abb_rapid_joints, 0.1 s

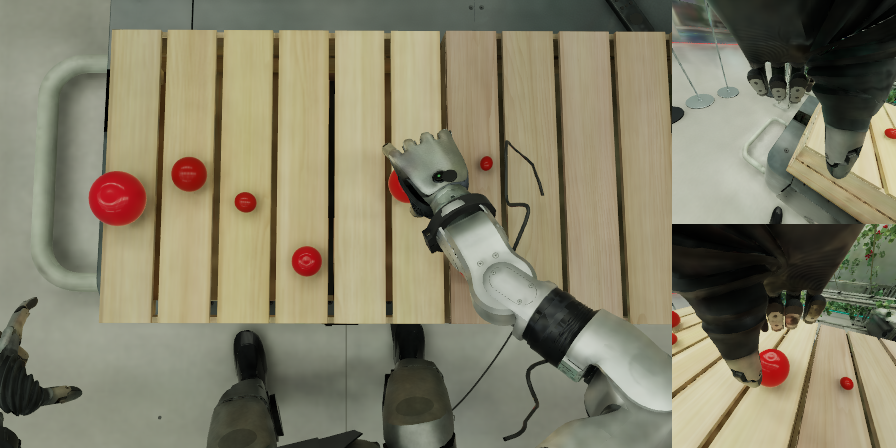R joints -31 -56 52 -9 -26 23 8, 312 -169 342, -2 1 -100, -96 -28 2, 63, tips -14 -67 137, -14 -150 137, 3 -89 86, 15 -87 85, 32 -94 83. L joints 63 71 37 -48 2 33 -7, 170 253 375, 3 -42 -90, 93 34 -13, 93, tips -9 50 135, -13 165 126, 9 88 86, 22 90 84, 38 96 78. Camera 183 -59 1105, 12 -2 -99, -14 -99 1
T_ROB_R: MoveAbsJ [-31.3,-55.6,51.8,-8.9,-25.9,23.0,7.5], vmax, fine, tool0;
T_ROB_R: g_MoveTo 63.1;
T_ROB_R: Set_thumb [-13.5,-66.8,136.6];
T_ROB_R: Set_index [-14.1,-150.0,136.9];
T_ROB_R: Set_middle [2.9,-88.7,86.1];
T_ROB_R: Set_ring [15.3,-87.1,85.0];
T_ROB_R: Set_little [32.5,-93.6,82.9];
T_ROB_L: MoveAbsJ [62.7,70.7,37.1,-48.3,2.3,32.7,-6.7], vmax, fine, tool0;
T_ROB_L: g_MoveTo 93.0;
T_ROB_L: Set_thumb [-9.3,50.4,135.2];
T_ROB_L: Set_index [-13.0,164.8,126.0];
T_ROB_L: Set_middle [8.6,87.8,86.3];
T_ROB_L: Set_ring [22.2,89.8,84.4];
T_ROB_L: Set_little [37.6,95.7,77.9];

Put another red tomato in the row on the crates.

T_ROB_R: MoveAbsJ [-31.0,-53.8,52.5,-4.6,-26.4,20.5,5.3], vmax, fine, tool0;
T_ROB_R: g_MoveTo 66.9;
T_ROB_R: Set_thumb [-13.5,-66.9,136.6];
T_ROB_R: Set_index [-14.1,-149.9,136.9];
